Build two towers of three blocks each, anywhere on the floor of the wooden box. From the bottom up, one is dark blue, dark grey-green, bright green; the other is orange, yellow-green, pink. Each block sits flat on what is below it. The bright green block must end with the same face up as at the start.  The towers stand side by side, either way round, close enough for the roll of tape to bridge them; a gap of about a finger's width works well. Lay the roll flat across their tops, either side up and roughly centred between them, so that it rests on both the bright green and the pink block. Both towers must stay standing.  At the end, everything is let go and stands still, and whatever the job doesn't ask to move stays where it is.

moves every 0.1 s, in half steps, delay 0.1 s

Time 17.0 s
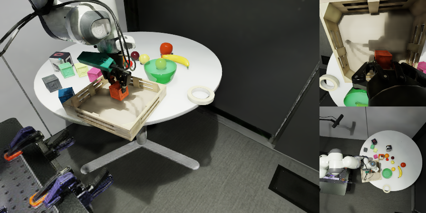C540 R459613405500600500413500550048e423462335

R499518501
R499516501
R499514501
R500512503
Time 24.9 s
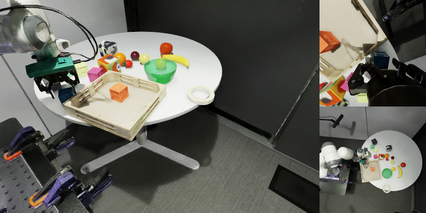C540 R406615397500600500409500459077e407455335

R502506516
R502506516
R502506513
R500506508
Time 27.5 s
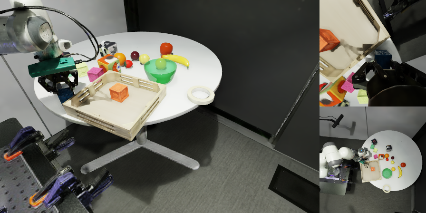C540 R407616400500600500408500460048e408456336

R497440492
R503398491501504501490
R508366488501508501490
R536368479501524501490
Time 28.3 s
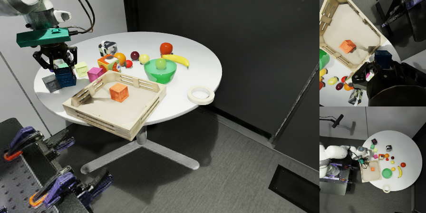C540 R416591398502600499404502473048e400444317

R567494479503544506490
R570500481503548506490
R561502486503544506490
R568508487503546506490
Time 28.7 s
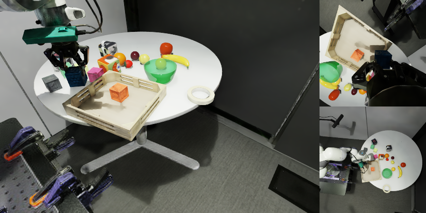C540 R428588394502600499400502491048e401442313

R570514490504548504490
R562516496504544504490
R562534501504546504490
R564554506504548504490
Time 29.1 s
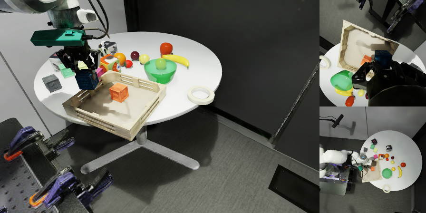C540 R439589389503600498401503511048e403443313

R555560511504544504490
R548578516504542504490
R540584519504540504490
R533584520503536503490
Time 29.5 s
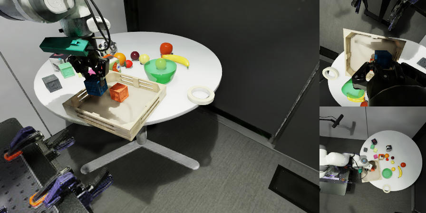C540 R446594387501600499405502530048e408445316

R526574522503530503490
R520566522501524501490
R516556524503518500490
R512550522501514499490
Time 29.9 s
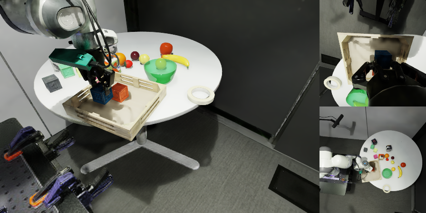C540 R448603386500600499409500542048e414449321

R510544521501512499490
R509542520501512499490
R510540521503512500490
R512542520503512500490
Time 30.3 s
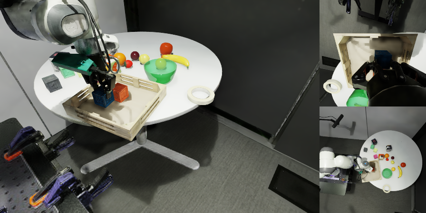C540 R449606387500600499411500545048e416451324

R510542518501512499490
R510536518501510499490
R510530518501508499490
R510526518501506499490
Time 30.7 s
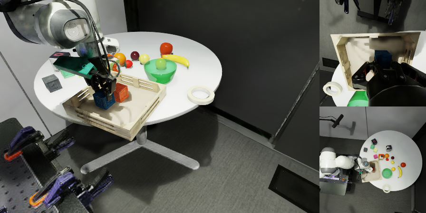C540 R449609387500600499412500547048e417452325

R510522518501506499490
R509522517501506499490
R506522514
R504518510
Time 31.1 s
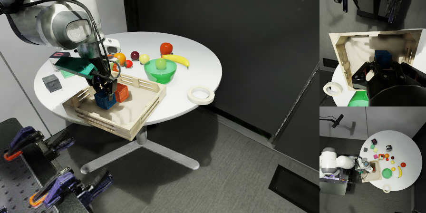C540 R450610388500600499413501549048e418453327

R503510506
hold
R501496499
R500492497
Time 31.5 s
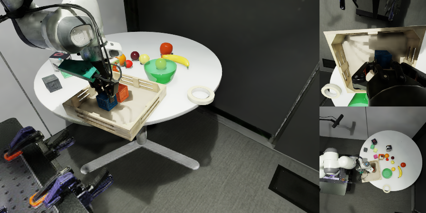C540 R450612389500600499413500550048e419455329

R498492496
R498492496
R498492496
R498492496
R498492496
R498494496
R498494496
R497496494
R496498493
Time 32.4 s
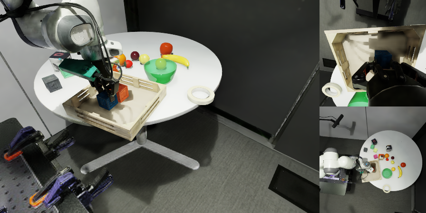C540 R451612390500600500413500550048e419455329

R496500493
R496500493
R497500494
hold
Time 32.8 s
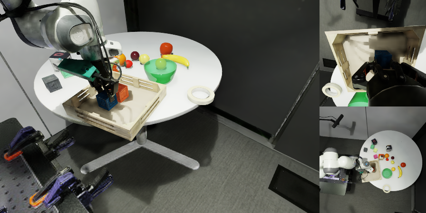C540 R450612389500600500413500550048e419455328

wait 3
R501504501
R501508501
R501512501
R501516501
R501520501
R503524503
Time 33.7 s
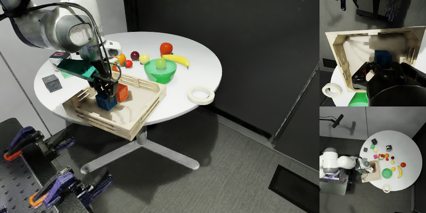C540 R450612389500600499413501549048e419455328

R503522506
R503522506
R502522507
R502522507
R502522507
R503522508
R503520508
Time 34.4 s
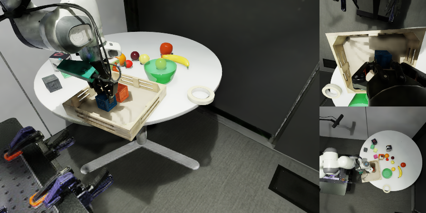C540 R450612388500600499413501550048e419455328

R504514510
R504508510
R506502511
R504498510
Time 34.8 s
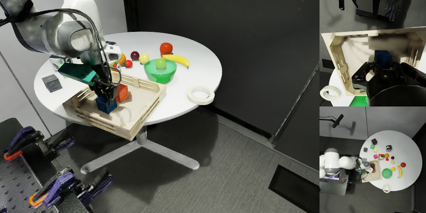C540 R450615388500600499413500550048e420456330

R503500506
hold
hold
hold
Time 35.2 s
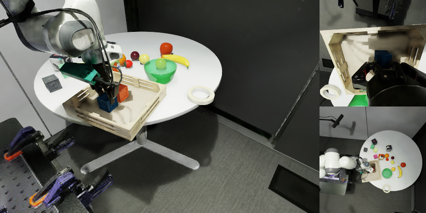C540 R450615390500600500413500550048e420457330

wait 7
R500498497500500500533
R500498497500500500533
R500498497500500500533
R499498499500500500527
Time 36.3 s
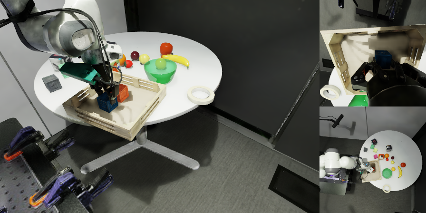C540 R450615389500600500413500550061e420457330

R499498501501500501514
hold
hold
hold
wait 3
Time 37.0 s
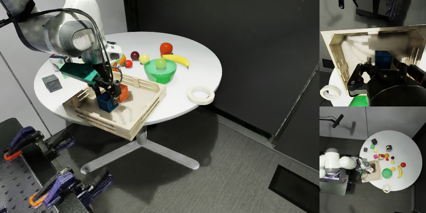C540 R450615389500600499413500550082e420457330

hold
R496472499
R493446496
R465422511501504499500
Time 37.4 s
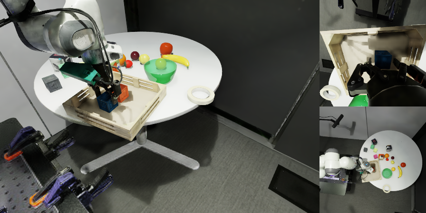C540 R450614390500600500413500550082e420456329

R437406520500508500500
R412422529500510500500
R397444532499512499500
R397468532499514499500
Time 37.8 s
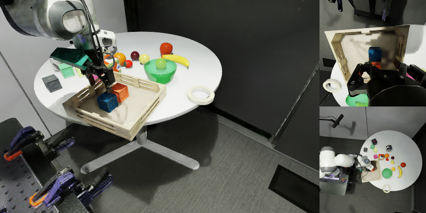C540 R444604395500600501414500551082e414451325

R400488532499514501500
R405498531499514501500
R410500530499514501500
R412500535499514501500
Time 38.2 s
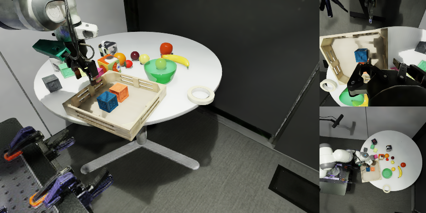C540 R429601401501600501417500555082e408449326

R410502539499514501500
R412502543499514501500
R411504547497514500500
R411506550497514500500
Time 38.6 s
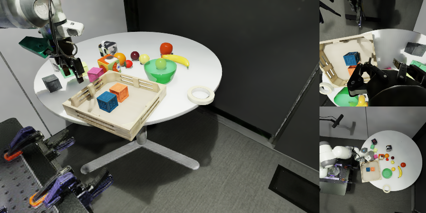C540 R416600406500600501420500560082e403450328

R412510552497514500500
R414514553497512500500
R415516554497512500500
R415518554497512500500
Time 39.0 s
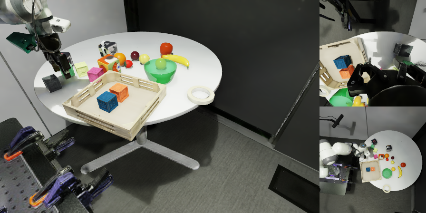C540 R402600412500600501423500564082e399450331

R418520554497512500500
R423520551497512500500
R432520545497510500500
R443518540497508500500
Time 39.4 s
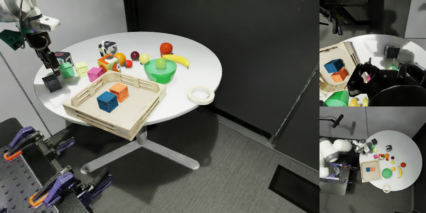C540 R390600418500600501426499568082e396453335

R463518531499506499500
R471522525499506499500
R476524522499506499500
R478526520497506497500
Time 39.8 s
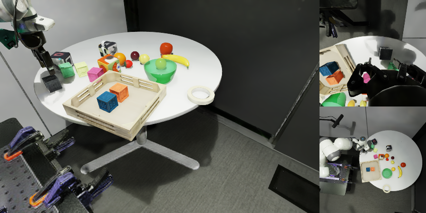C540 R384601422499600501428499569082e394455338

R479526519
R481526517
R483526517
R486524517
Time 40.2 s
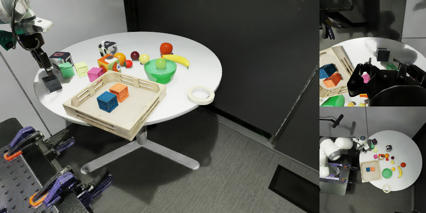C540 R381603423499600501429499570082e393456340

R488524519
R493520516
R497518514
R500516511
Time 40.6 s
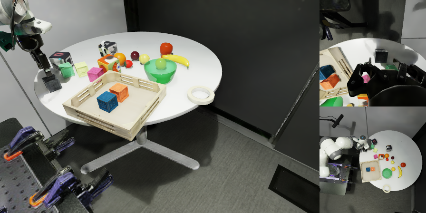C540 R379604424498600500429498570082e393457341

R503514508
R503514508
R503514508
R500512508
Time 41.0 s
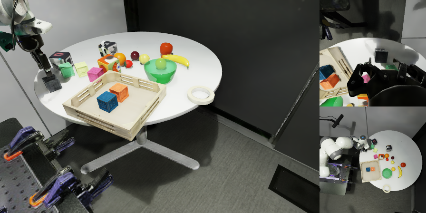C540 R379605425499600500429499571082e392458342

R499510507
R499506504
hold
hold
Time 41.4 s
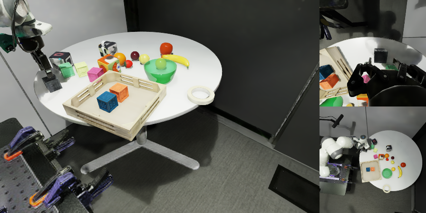C540 R378606426500600500429501571082e391459343

R503496497
R503496497
R500496497
R500496497
R500496497
R500496497
R500496497
R500512500500504500500
R499526501500506500500
R499530501501506501500
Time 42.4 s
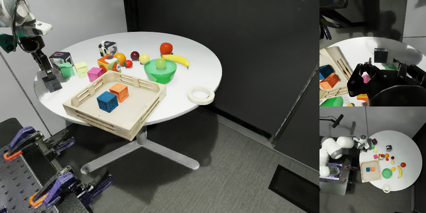C540 R379607426501600500430501571082e391460344

R497540503
R497542506
R497542509
R496538510
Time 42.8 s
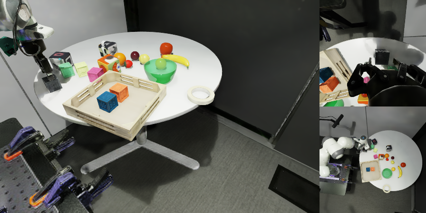C540 R379610425500600499431501573082e392461345

R496534510
R496532510
R497530509
R496530507
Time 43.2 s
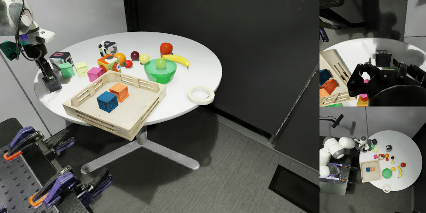C540 R379613424500600499431501573082e392463347

R496524510
R496520510
R496516510
R497514511
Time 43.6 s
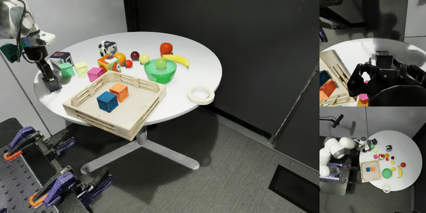C540 R379615424500600499431501573082e392464348

R497512511
R497512511
R497512509
R497510506
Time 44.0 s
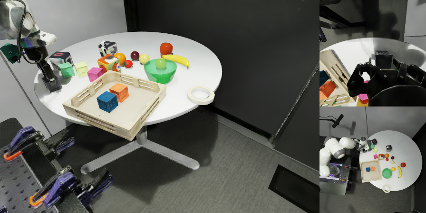C540 R379616425500600500431500573082e391464348

R499506504
hold
hold
hold
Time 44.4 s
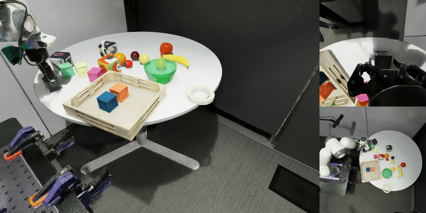C540 R379617426500600500432500573082e391465349

hold
R500496497
R500498497
R500498497
R500498497
R500498497
R500498497
R500498497499500499460
R500498497499500499460
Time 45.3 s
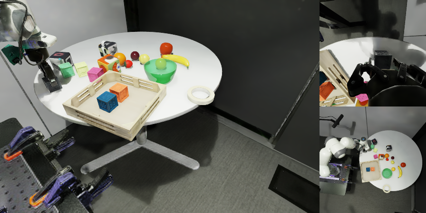C540 R379617426500600500432500573082e391466349

R500498497499500499460
R500498497499500499460
R503498497499500499460
R503498497500500500460
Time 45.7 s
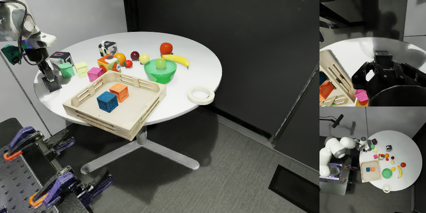C540 R378617426500600500432500573048e391465349

R503498497500500500460
R503498497
R503498497
R503498497
R503498497
R505472491
R510446487
R535414475500496500490
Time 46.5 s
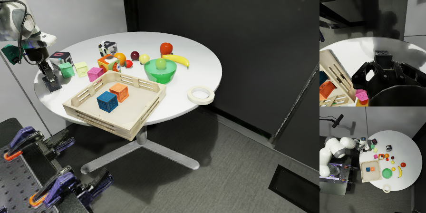C540 R379616426501600500432500573048e391464348

R557390460499490501490
R575400450500488503490
R579418443500486506490
R575442442502486507490
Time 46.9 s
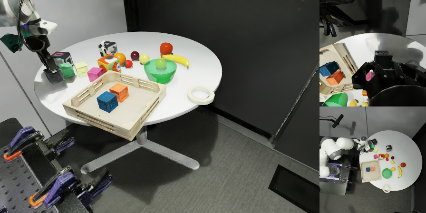C540 R389604423503600500430503571048e393457341

R543468455500490508490
R539480459500490508490
R540484461500490508490
R554484458500488508490
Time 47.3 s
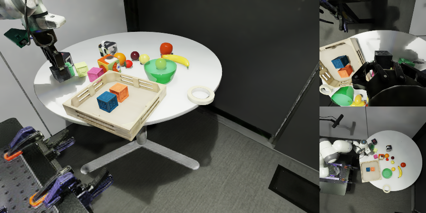C540 R400598416504600499426503568048e397451333

R542484468503492508490
R546482466504492507490
R550482465504490507490
R560482460504488507490
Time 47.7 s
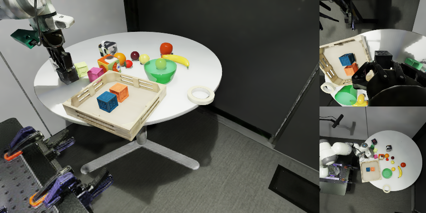C540 R410597411503600498424504565048e399450329

R545484471504490507490
R550484471506490506490
R553484468506490506490
R563484463507490507490
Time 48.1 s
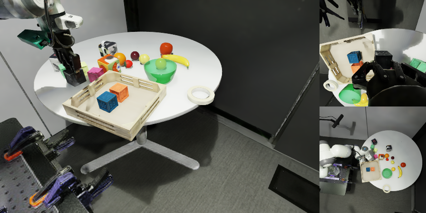C540 R419596405503600497421504561048e402448326

R547486473507492507490
R552486472507492504490
R556484470507490504490
R566484466507488504490
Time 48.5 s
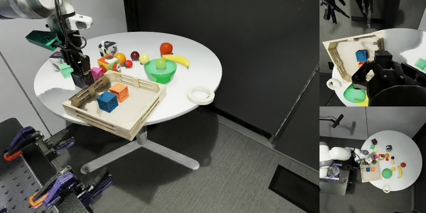C540 R429595400502600497419504558048e404447323

R549486475507490504490
R552490475507490504490
R549494478507490504490
R549496478509490505490
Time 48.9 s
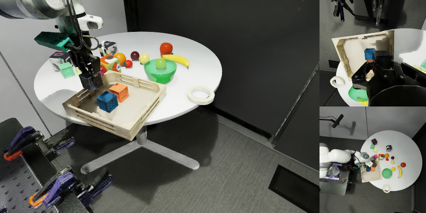C540 R439594395502600497416504555048e406446320

R548496479509492505490
R532496487507494504490
R520504494507496504490
R510512498507496504490
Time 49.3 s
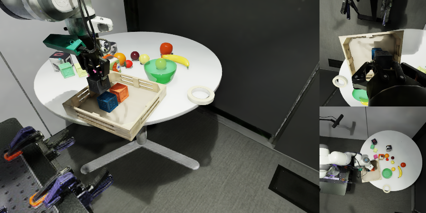C540 R447594390502600497415503552048e408446319

R507516501507494504490
R509520503507496504490
R510522504507496504490
R511526505507496504490
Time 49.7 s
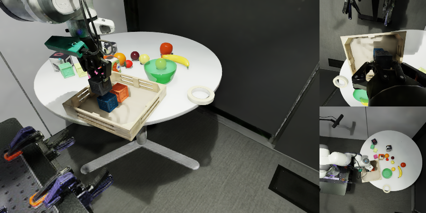C540 R448595389502600497414503552048e408446319

R511528505507496504490
R513528507507496504490
R509522508507496504490
R507518510506496503490
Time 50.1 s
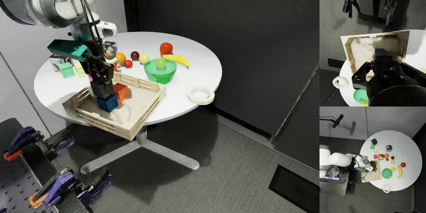C540 R450597388502600497414503551048e410447320

R503512511506496503490
R502510513506496503490
R503510514506496503490
R503510514506496503490
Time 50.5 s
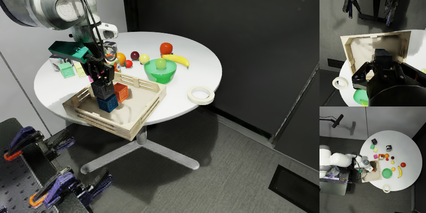C540 R450598388502600497414503551048e410447320

R502510513506498503490
R500508508
R500504506
R499500504
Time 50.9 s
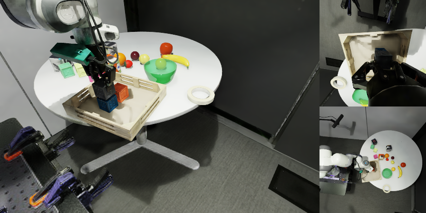C540 R450599389501600500413501550048e411448321

R499498504
R499496504
R499496504
R500496503
